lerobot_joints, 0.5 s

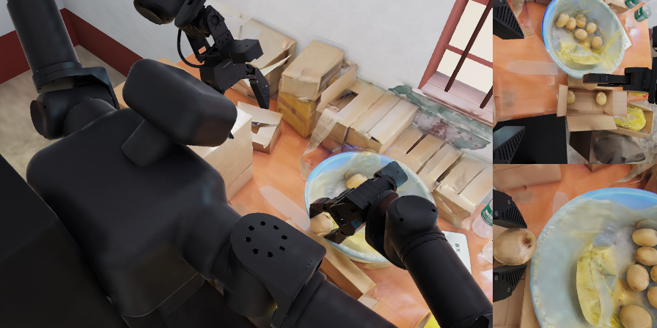R joints -83 -85 95 -137 -159 24 -53, 300 -177 164, 10 38 -92, -13 -91 -39, 50. L joints 19 131 49 -138 101 41 -26, 284 43 346, 7 -47 -88, -100 0 -8, 108. Camera -174 -377 1011, 45 42 -79, 69 -73 0
{"right_j1.pos": -83.1, "right_j2.pos": -85.4, "right_j3.pos": 95.2, "right_j4.pos": -136.8, "right_j5.pos": -158.7, "right_j6.pos": 23.5, "right_j7.pos": -52.6, "right_grip.pos": 46, "left_j1.pos": 19.1, "left_j2.pos": 131.2, "left_j3.pos": 49.2, "left_j4.pos": -137.6, "left_j5.pos": 101.1, "left_j6.pos": 40.6, "left_j7.pos": -26.1, "left_grip.pos": 100}

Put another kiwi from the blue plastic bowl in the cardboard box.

{"right_j1.pos": -73.7, "right_j2.pos": -100.3, "right_j3.pos": 95.9, "right_j4.pos": -147.4, "right_j5.pos": -148.0, "right_j6.pos": 28.2, "right_j7.pos": -44.2, "right_grip.pos": 40, "left_j1.pos": 19.1, "left_j2.pos": 131.2, "left_j3.pos": 49.2, "left_j4.pos": -137.6, "left_j5.pos": 101.1, "left_j6.pos": 40.6, "left_j7.pos": -26.1, "left_grip.pos": 100}
